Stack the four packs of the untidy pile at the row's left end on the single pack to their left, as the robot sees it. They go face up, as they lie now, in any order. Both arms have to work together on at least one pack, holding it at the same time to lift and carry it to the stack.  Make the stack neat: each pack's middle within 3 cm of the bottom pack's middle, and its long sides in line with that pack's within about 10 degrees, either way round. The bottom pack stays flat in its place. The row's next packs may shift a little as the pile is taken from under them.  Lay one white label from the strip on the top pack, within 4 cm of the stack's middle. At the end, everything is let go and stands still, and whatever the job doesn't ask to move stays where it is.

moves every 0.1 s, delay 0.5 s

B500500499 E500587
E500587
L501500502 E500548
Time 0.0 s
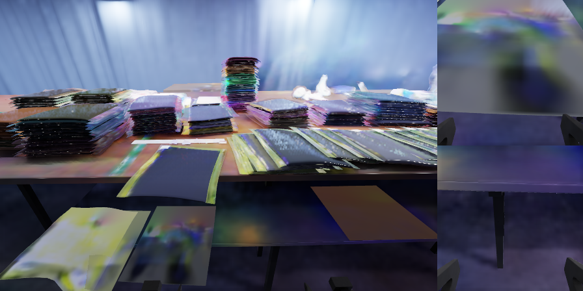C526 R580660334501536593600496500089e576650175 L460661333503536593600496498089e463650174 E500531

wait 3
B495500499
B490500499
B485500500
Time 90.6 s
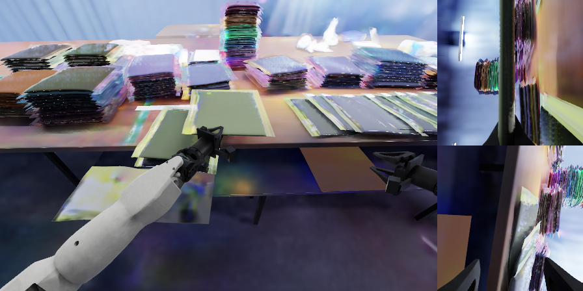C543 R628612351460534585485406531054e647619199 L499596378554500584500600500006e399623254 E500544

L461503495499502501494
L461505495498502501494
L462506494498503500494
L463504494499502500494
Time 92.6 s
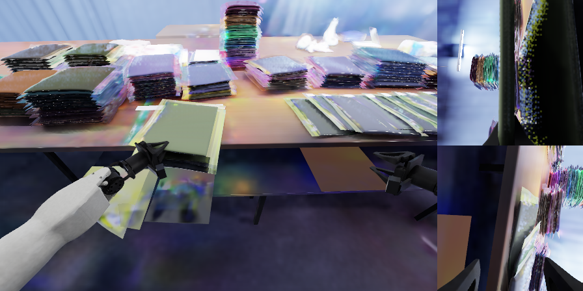C543 R628612351460534585485406531054e647619199 L453608371565501576499600500006e373606231 E500544

L500505499
L501505499
L501505499
L500503499
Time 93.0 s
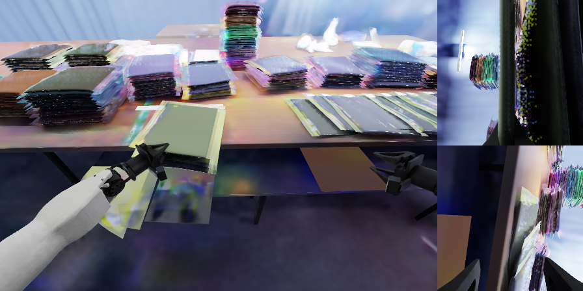C543 R628612351460534585485406531054e647619199 L453610371565500576499600500006e374606231 E500544

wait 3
L500496500500500500514
L500493500500500500510
L500493501496501501519
L500495501491501501512
L500496502486502502513
L500497502482502503507
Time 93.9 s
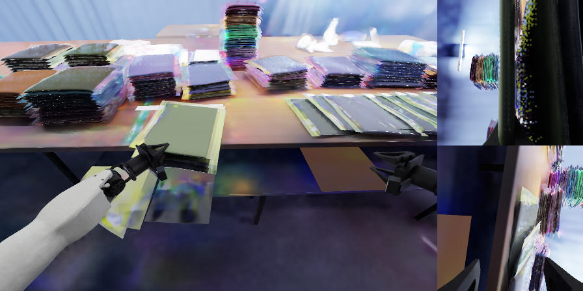C543 R628612351460534585485406531054e647619199 L453610372565500576500600500008e374606231 E500544

L499495503480502504510
L499493503481501504507
R487494505497499503500 L498490505486500503510
R473489510493498506500 L499489505489499503507
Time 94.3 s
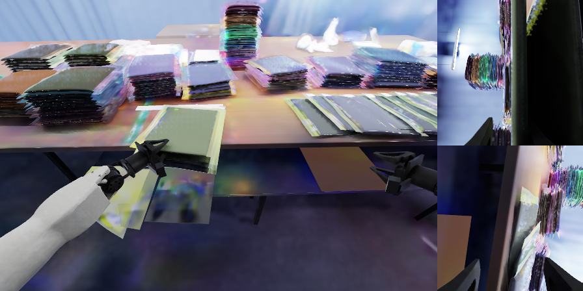C543 R628612351460534585485406531054e647618199 L454608372566507575501599490028e373605232 E500544

R465483514492496508500 L499492504489499503500
R478481512496497505500 L499494503493499502500
R481482512495498505500 L499492502494499501505
R473486512492498506500 L498496500491499502505
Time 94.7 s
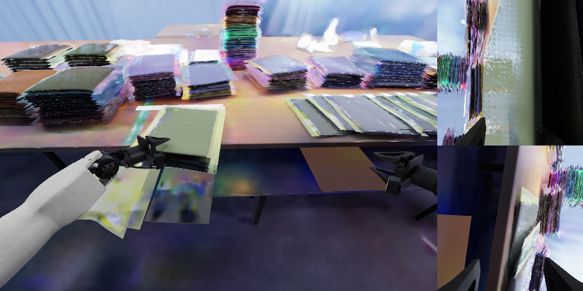C543 R627612351459535584487407533054e648618201 L454608373567530568496593463040e372601237 E500544

R466483514491497507500 L499495500490499503500
R480482512496499504500 L499493501494499502500
R480481512496499504500 L499493495
R474485512492499505500 L498497488
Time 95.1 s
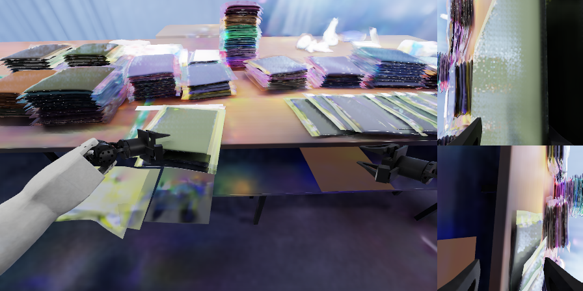C543 R616608355452539579494409542054e650616209 L454607373565540565494588452046e372599241 E500544

R467483514491498506500 L497499483
R482481512496499504500 L494501488
R492486508499500502500 L495502494
R485490508495500503500 L496500491
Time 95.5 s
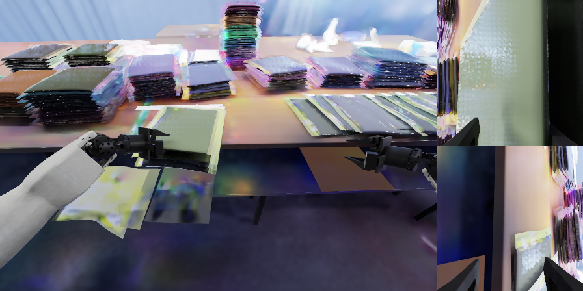C543 R606604359447543573500414551054e651614219 L454607373564548561493582443048e371597242 E500544

R475491510491499504500 L496498486
R479486510494499504500 L496500488e495494490
R479480512495499505500 L495501488e495494489
R484488509495500503500 L497500491
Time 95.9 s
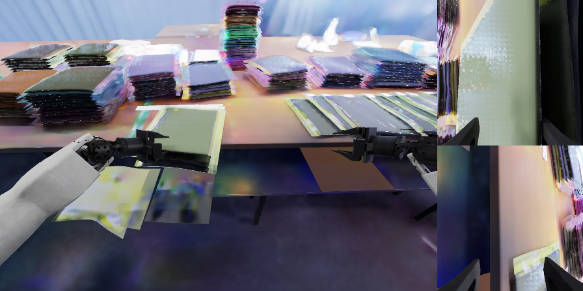C543 R596599363443546568503419558054e650614229 L454607368564548560492582443048e369595239 E500544

R474489511494499504500 L497502486
R469489513491499505500 L494498485
R462487515490498505500 L491498482
R476486512495499504500 L493501487
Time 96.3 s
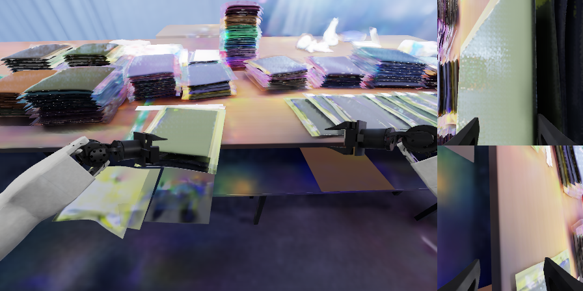C543 R589597366440551562506426567054e648613237 L453605365564547561493582444048e367592236 E500544

R476489512494500504500 L487496489501498502500
R471498512490500503500 L481487490503497501500
R463497516489499504500 L476484486503497502500
R473493511494499503500 L481492490501498503500
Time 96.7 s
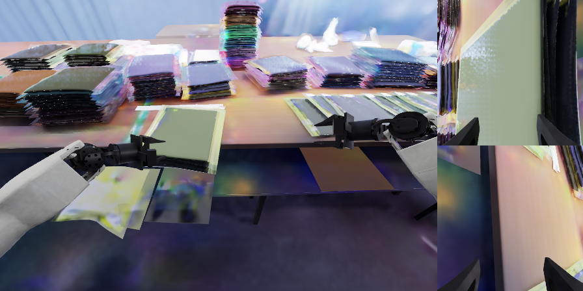C543 R578596370437556554509436576054e644614247 L452604359564546561494583444048e364588232 E500544

R475495511494500503500 L482499491501498503500
R485500507496500501500 L486499493
R478502510494500501500 L484504490500499502500
R482500506495500501500 L482499493502498503500
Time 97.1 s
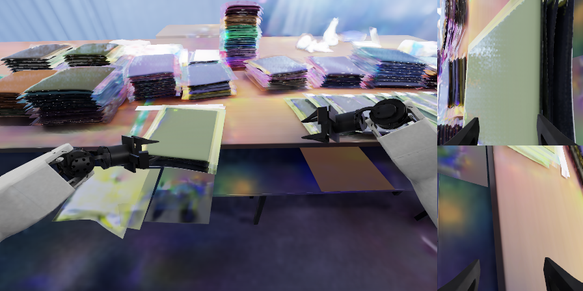C543 R568596374435559547511446584054e638614257 L447599356563542565496585448048e360579226 E500544

R475500509493500502500 L481499492502498503500
R484499507496500501500 L482498492501498503500
R489498506498500501500 L485500493500499503500
R481500507495500501500 L483501493502498503500
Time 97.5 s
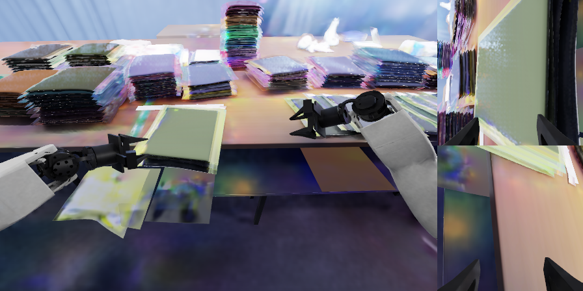C543 R561596377433561542512453587054e632614265 L441597354561541568497587451048e356563222 E500544

R483502506495500501500 L484499494503498502500
R473501509494500501500 L475501490503497503500
R469503511492500501500e480493523 L468495490505496503500
R474501511493500501500 L473492493505496503500
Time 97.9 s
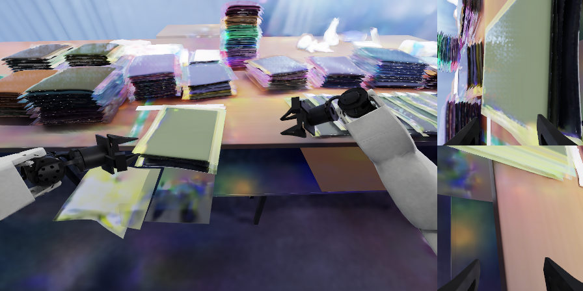C543 R555597380432563539513458590054e627614271 L435595352558539572497589455048e355546220 E500544

R471499510493500501500 L473493493505496503500
R469501512491501500500 L471496491506496503500
R464503515490501500500 L464501487506495504500
R470499510493500501500 L474498492504497504500
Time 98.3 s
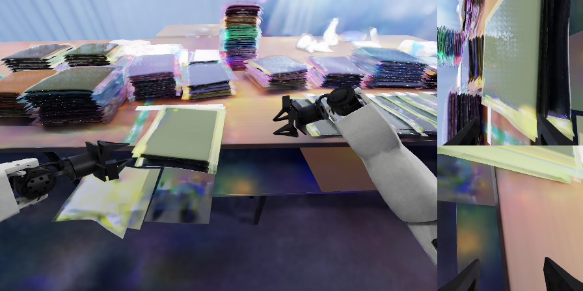C543 R548600383433567533514468594054e622613276 L427596349555534576499592460048e355533217 E500544

R471500509493500500500 L475496494505497503500
R469503512492501499500 L470499492506496504500
R467504515491502498500 L464503489506494504500e505482494
R469500509493500500500 L473502492503495504500
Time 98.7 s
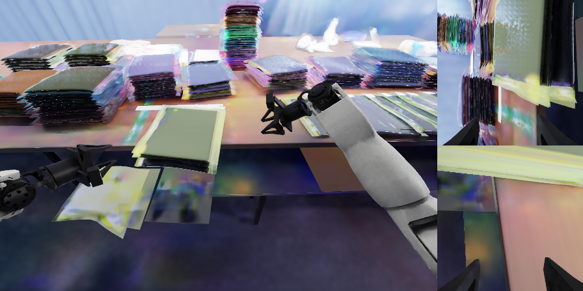C543 R537603387433570525515480597054e614610284 L415596345549529582499594467048e357523214 E500544

R473499507495500500500 L478501494503496504500
R478500507495500499500 L480503494503497504500
R482500508496501498500 L480505493502497503500
R484499506497501499500 L483504495502498503500
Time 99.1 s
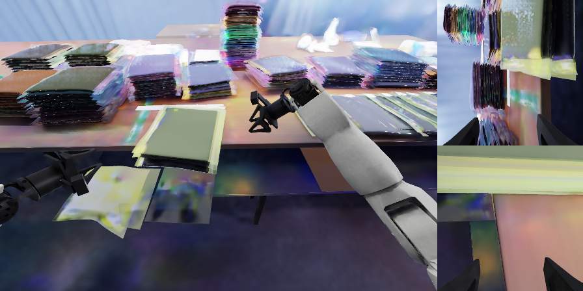C543 R527606392434573518517491598054e605608291 L405596341543523587499597475048e358518211 E500544

R484499504497500500500 L487500497502498502500
R486500503497500500500 L489500498501498502500
R489500503 L490501497
R490499502498500499500e496491506 L490501497501499502500
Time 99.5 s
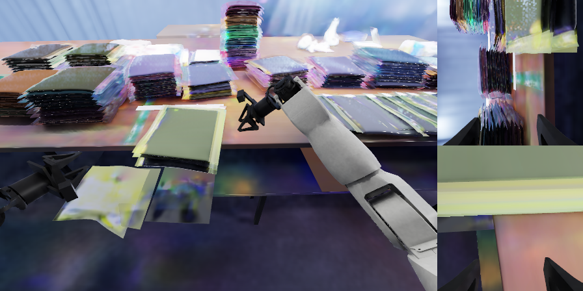C543 R519607395435575514518497598054e598605296 L398597339539520590497598480048e359515210 E500544

R490500502e496490506 L490500497501498502500
R491498503498500499500 L491502497501498502500
R495496504 L494500498
R496496502 L497499499
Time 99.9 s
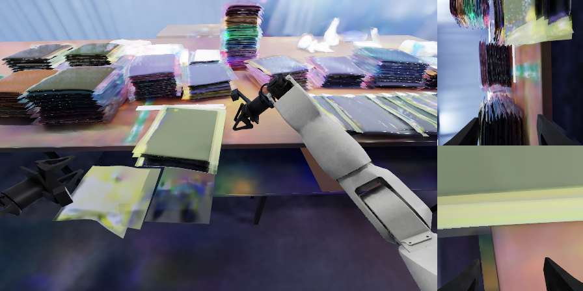C543 R514607396435576511518500598054e594603298 L394598338537518591496598482048e359515209 E500544

R496498499 L498499500
R496499498 L498499500
R497499499 L498499500
R497499499
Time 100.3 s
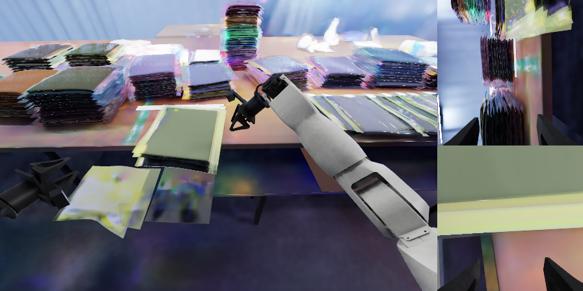C543 R512608397437577510518503598054e593601300 L391598337535516592496599484048e359514209 E500544

R498499499
hold
hold
hold
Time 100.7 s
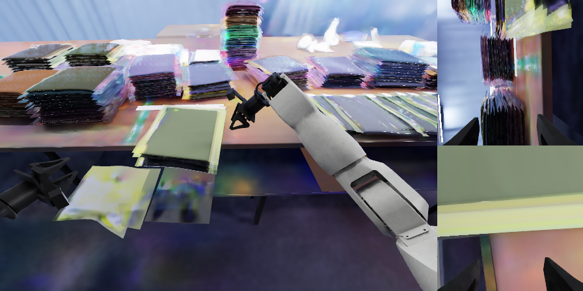C543 R512607397437577510518503598054e592600300 L391598337534517592496599484048e359514209 E500544

B504500500
B509500500
B514500500
B518500500
B520500500
B520500500
B520500500
B520500500
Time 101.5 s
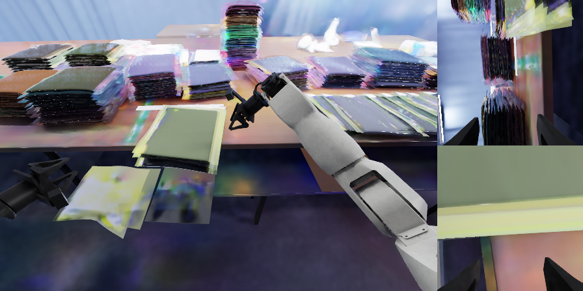C543 R511607398437577509518503598054e592600302 L391598338534517592495599484048e360514210 E500544

B521500500
B521500500
B521500500
B521500500
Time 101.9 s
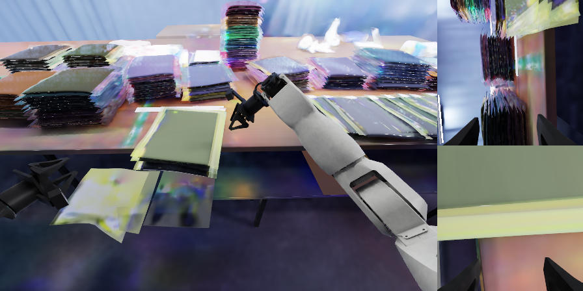C543 R509609398437577509518503598054e589602302 L388600339534517592495599484048e357516210 E500544

B521500500
B520500500
B520500500
B520500500
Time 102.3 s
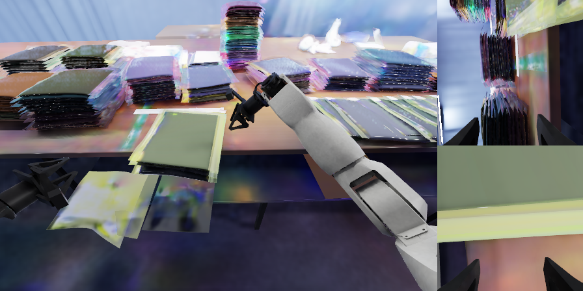C543 R514605396437577510518503598054e594598299 L393596337535517592495599484048e362512209 E500544

B521500500
B521500500
B521500500
B521500500
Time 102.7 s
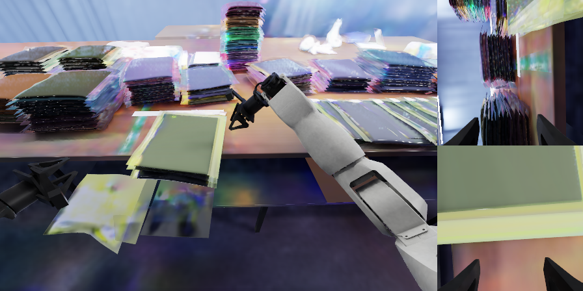C543 R510607398437577509518503598054e591600301 L390598338534517592495599484048e359514210 E500544

B521500500
B520500500
B520500500
B520500500
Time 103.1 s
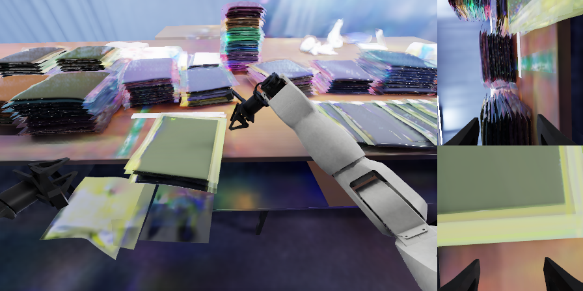C543 R510604400437577509518503598054e591597303 L390595339534517593495599484048e359511211 E500544

B520500500
B521500500
B521500500
B521500500
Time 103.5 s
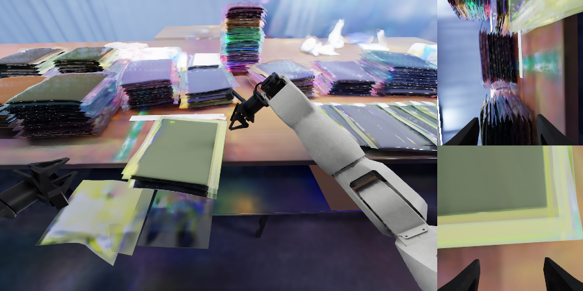C542 R510607401437577509517503598054e591600305 L390597340533517593495599484048e360514211 E500544

B521500500
B521500499
B521500500
B521500500
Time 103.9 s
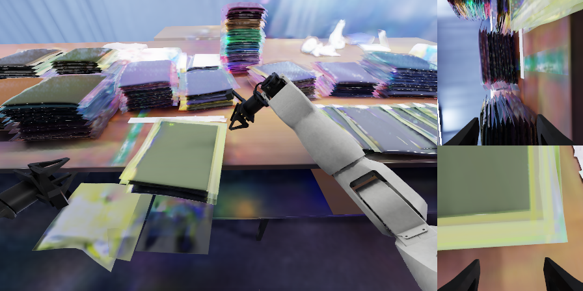C542 R509608400436577508516503599054e592601305 L390599337532517593495599484048e361515209 E500544

B520500500
B520500500
B520500500
B520500500
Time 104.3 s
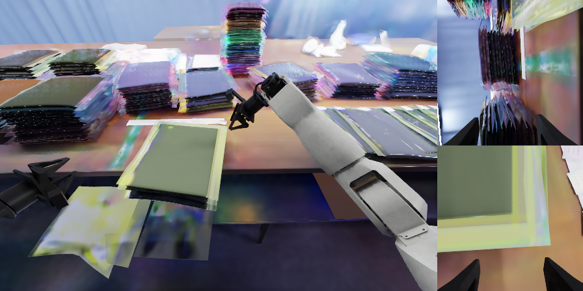C543 R510608398437577509518503598054e591600301 L390598337534517593495599484048e359514209 E500544

B521500500
B521500500
B521500500
B521500500
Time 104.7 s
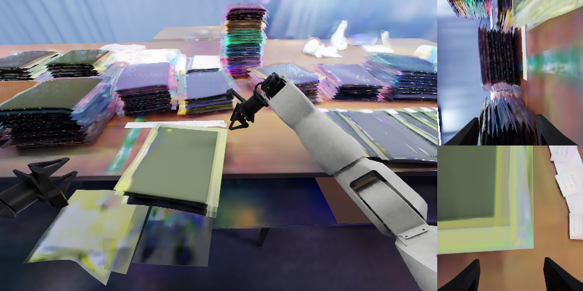C542 R512607399437577510518503598054e592600303 L391598340535517592495599484048e359514212 E500544

B521500500
B520500500
B520500500
B520500500
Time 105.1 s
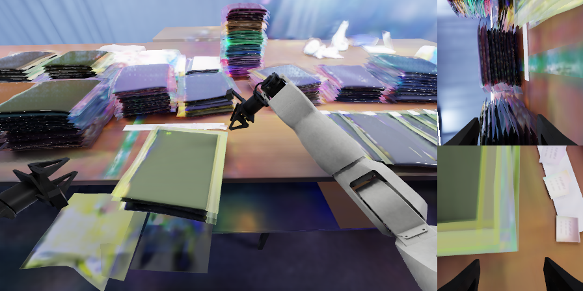C543 R507606397437577510519503598054e587599300 L386597339535517592495599484048e354513210 E500544

B521500500
B521500500
B521500500
B521500500
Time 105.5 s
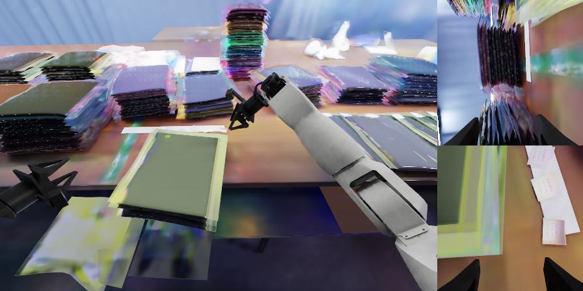C543 R510609399437577509517503598054e591601303 L390599339534517593495599484048e359515210 E500544

B520500500
B520500500
B520500500
B521500500
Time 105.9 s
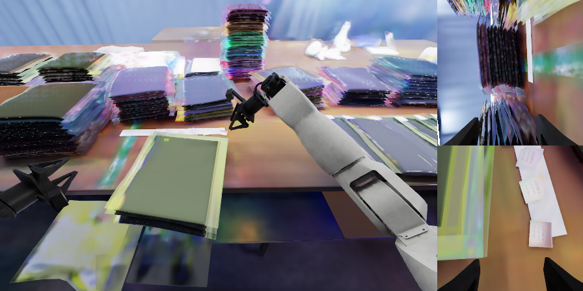C543 R509608398437577509517503598054e591600302 L389598337534517593495599484048e359514209 E500544

B521500500
B521500500
B521500500
B516500500
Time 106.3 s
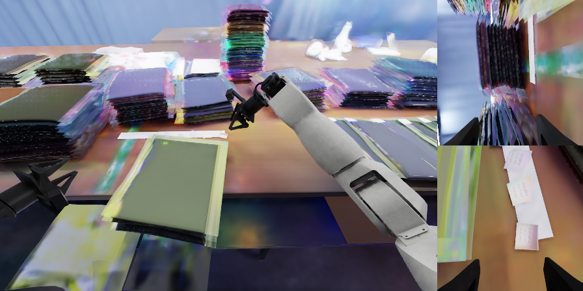C544 R510611397437577509517503599054e592604302 L390602336533517593495599484048e361518208 E500544

B511500500
B506500500
hold
hold
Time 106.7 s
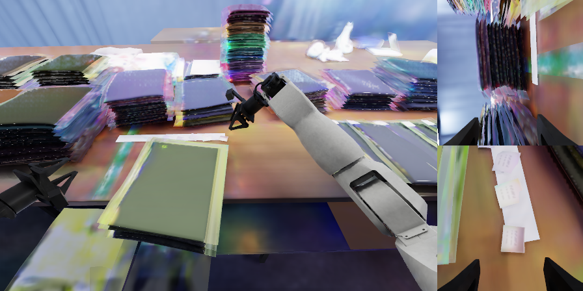C543 R510608399437577509518503598054e590600302 L389598339534517592495599484048e358514211 E500544

hold
R493512498500503500500
R487526496500505500500
R488524494
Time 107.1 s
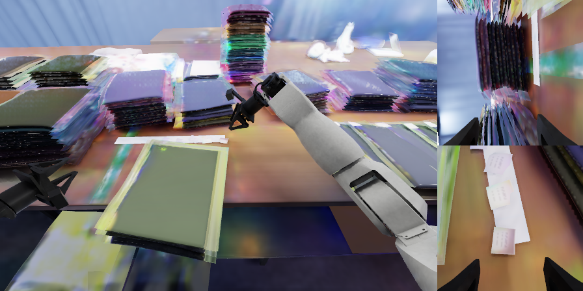C543 R509607397437577509518503598054e590601300 L389598337534517592495599484048e358514209 E500544

R486526491498502500500
R488522495500503500500
R489517497501503501500
R490517495
R493516497499502500500
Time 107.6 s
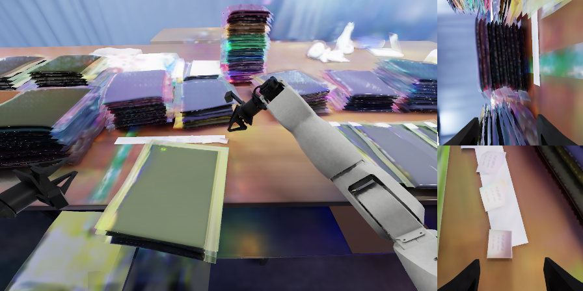C543 R507614396437577512522504597054e589604299 L389598337534517592495599484048e358514209 E500544

R495512499
R497509500
R498508500
R500508500
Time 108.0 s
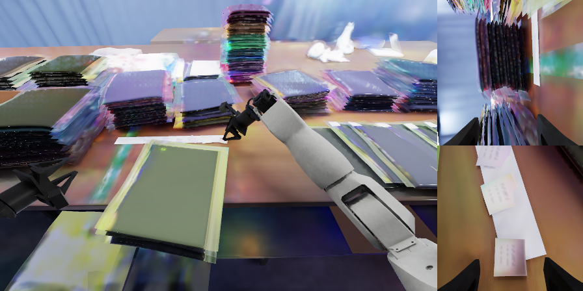C543 R503622395437577514526503597054e587609296 L389598337534517592495599484048e358514209 E500544

R500508500
R499507501e494506496
R499509501e493507495
R499510500
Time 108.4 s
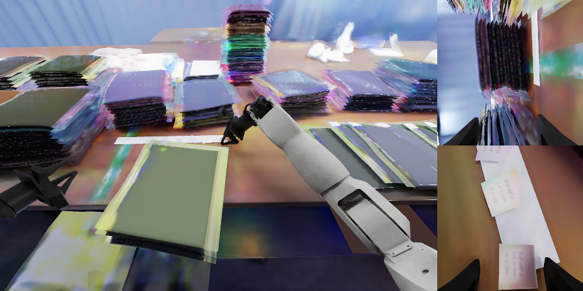C543 R502625394438577514527504596054e585611294 L389598337534517592495599484048e358514209 E500544

R500508500
R500507500
R500507500
R500508500
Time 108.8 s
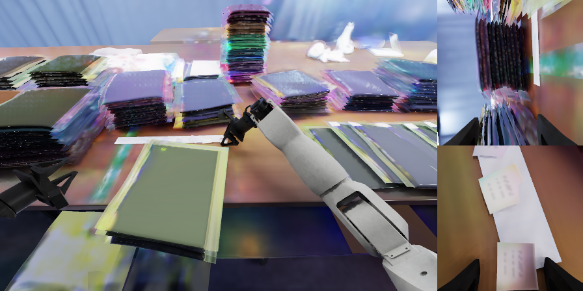C543 R502626395437576514527504596054e584612294 L389598337534517592495599484048e358514209 E500544

R500508500
R500507500
R500507500
R500507500
R500506500499500499495
R500505500498500500495
R500505500498501499488
R501505500499501499491
R501504500499501499486
R502505500500500499491
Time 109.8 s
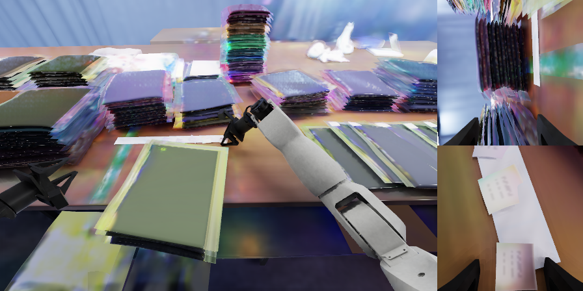C543 R502626394436576514526504596053e583613293 L389598337534517592495599484048e358514209 E500544

R501504501500500499489
R502504501500501499489
R502504501500501499489
R502503501
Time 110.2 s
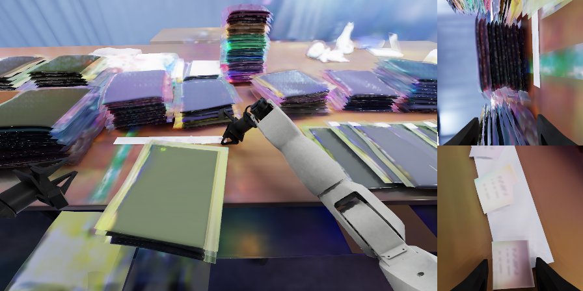C543 R501626394436576513526506596037e583613294 L389598337534517592495599484048e358514209 E500544

R503493500
R505483500
R506472499
R508465500e504489507
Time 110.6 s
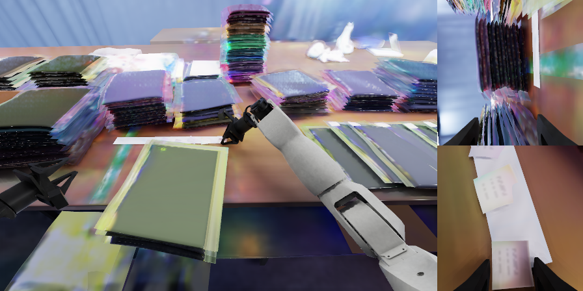C543 R501626394436576513526506596037e583613294 L389598337534517592495599484048e358514209 E500544

R506471502e501492505
R502483502
R499492499
R499495498
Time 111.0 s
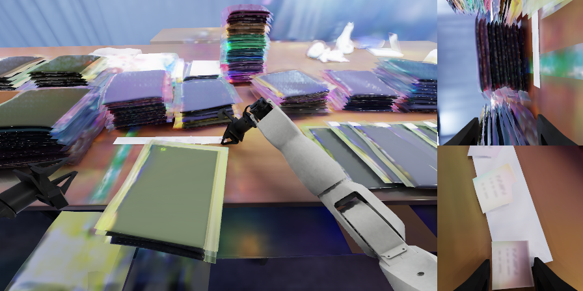C543 R502625393437577512527507596037e583612294 L389598337534517592495599484048e358514209 E500544

R499496499
R500497499
R500496499
R500497500
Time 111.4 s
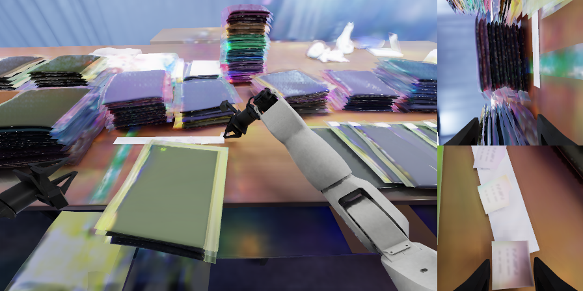C543 R504618395437577514528505596037e584610295 L389598337534517592495599484048e358514209 E500544

R499497500
R500498500
hold
R500484496
R498470491
R493466485501499500490
R490470482501498500490
R483485475500497499490
R479495472500497499490
R480499474
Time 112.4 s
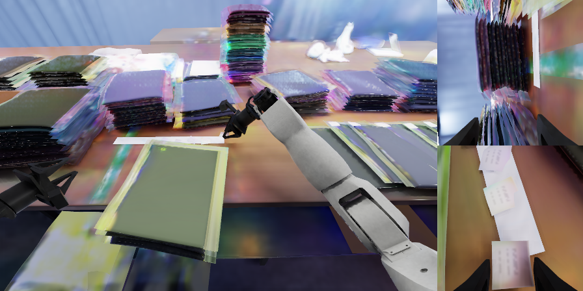C543 R503614392437576512527507596037e585610295 L389598337534517592495599484048e358514209 E500544

R474502472500497501490
R465505466499495502490e459527481
R468503466499495501490
R472499471500497501490
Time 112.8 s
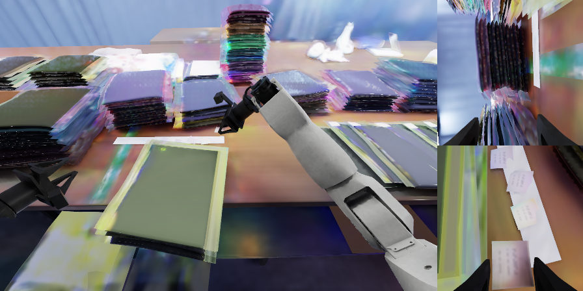C543 R498605383438577511524505597037e583611295 L389598337534517592495599484048e358514209 E500544

R473499470500497501490
R475498473500498502490
R472500469499497501490
R473500469499497501490
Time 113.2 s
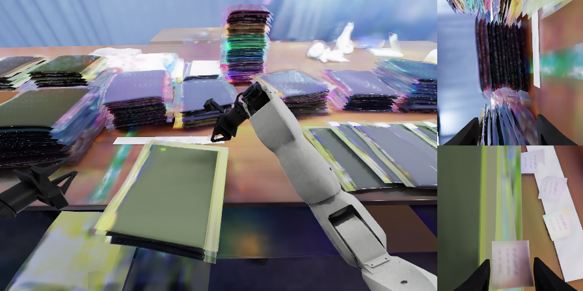C543 R489606373437577509521506598037e571620289 L389598337534517592495599484049e358514209 E500544

R475498471499497500490
R475496471500497500490 L502500499
R475497470500497500490
R476497470 L501502499
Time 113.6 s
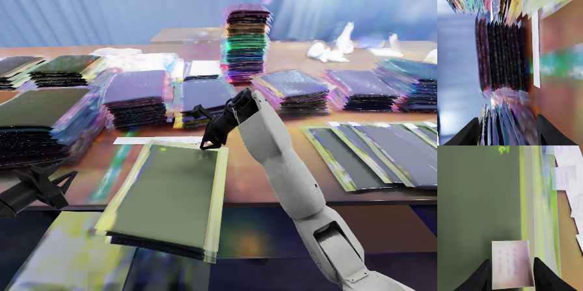C543 R480606363436577507517505598037e561625282 L389598337534517592494599484049e358514209 E500544

R478500473499498500490e484497478
R482501476
R485501480499498500490
R490500486
